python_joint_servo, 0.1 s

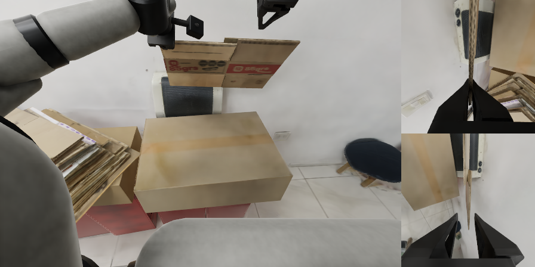R joints -85 46 -47 -115 -14 58 -81, 561 -97 465, 58 2 -82, 82 0 58, 33. L joints -68 51 -45 -118 -29 54 -73, 612 169 385, 66 10 -74, -75 1 -67, 4. Torso joints 581. Base. Camera 64 60 547, 71 -1 -70, 0 -100 1
right.servo_j([-1.484, 0.804, -0.825, -2.016, -0.251, 1.014, -1.417])
right.gripper.move(0.033)
left.servo_j([-1.179, 0.883, -0.794, -2.066, -0.510, 0.948, -1.267])
left.gripper.move(0.004)
torso.move(0.581)
base.move(0.000, 0.000, 0.000)

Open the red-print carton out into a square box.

right.servo_j([-1.484, 0.773, -0.837, -2.000, -0.262, 1.022, -1.411])
right.gripper.move(0.034)
left.gripper.move(0.000)
